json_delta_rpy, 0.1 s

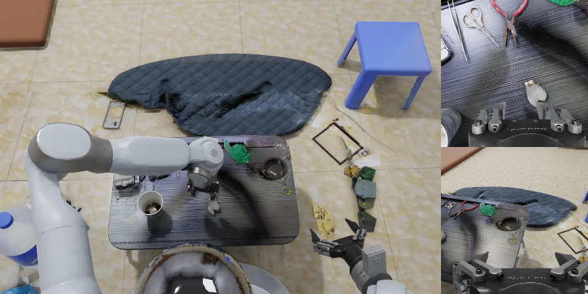R 296 -335 450, 78 20 -59, 25 -97 0, 102. L 429 7 343, 3 3 -100, -26 -96 -4, 48. Camera -40 -24 1542, 47 -2 -88, -4 -100 0

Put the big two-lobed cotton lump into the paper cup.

{"left": {"position": {"x": 1.3, "y": -5.4, "z": -8.9}, "rotation": {"roll": 0.3, "pitch": 0.2, "yaw": 3.2}}}
